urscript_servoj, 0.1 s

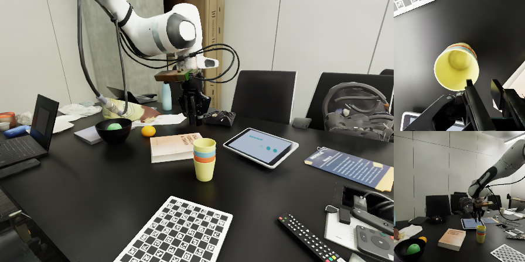R joints 12 38 -10 -92 0 129 12, 693 20 205, 0 -11 -99, 15 98 -11, 29. Camera 157 -366 427, 76 54 -36, 58 -82 -1
servoj([0.2077, 0.6611, -0.1786, -1.6016, 0.0013, 2.2509, 0.2051])
rq_move(170)

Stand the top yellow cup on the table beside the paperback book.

servoj([0.2116, 0.7568, -0.1879, -1.5044, -0.0086, 2.2184, 0.2340])
rq_move(169)
